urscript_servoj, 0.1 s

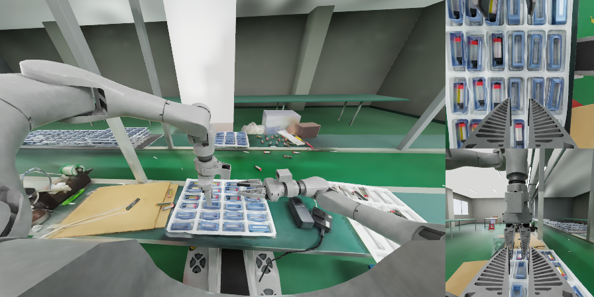R joints -69 -53 -42 -79 56 25 74, 154 -42 144, 0 100 0, 100 0 0, 38. L joints -21 36 113 -121 -64 69 -28, 147 97 75, 0 0 -100, -100 4 0, 35. Base. Camera -236 24 577, 86 2 -50, 1 -100 -2
servoj([-1.2018, -0.9223, -0.7289, -1.3819, 0.9704, 0.4320, 1.2987]) # right
rq_move(174) # right
servoj([-0.3663, 0.6269, 1.9802, -2.1074, -1.1112, 1.2039, -0.4899]) # left
rq_move(181) # left
set_base([0.000, 0.000, 0.0000])

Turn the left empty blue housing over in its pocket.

rq_move(171) # right
rq_move(179) # left
set_base([0.002, 0.000, 0.0000])
